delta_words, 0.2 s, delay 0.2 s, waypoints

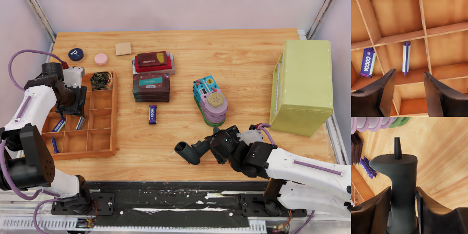R 92 854 372, -15 70 70, 44 68 -59, 35. L -375 840 490, 1 91 40, 99 5 -13, 40. Camera 936, -3 88 48, 100 3 0

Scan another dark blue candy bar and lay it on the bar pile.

R right 0 tipaway 0 close 35 L left 8 near 4 cw 3 tipright 2 close 1
